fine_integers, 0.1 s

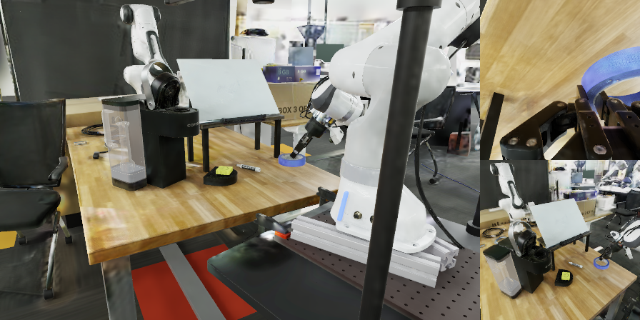R 463 -304 75, 49 26 -83, -44 90 1, 15. Camera -330 674 457, 72 -62 -31, -66 -75 0
46299,-30406,7456,-5793,25021,1933,1529

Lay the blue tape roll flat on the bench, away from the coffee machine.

47414,-31506,4026,-5977,24689,1870,0
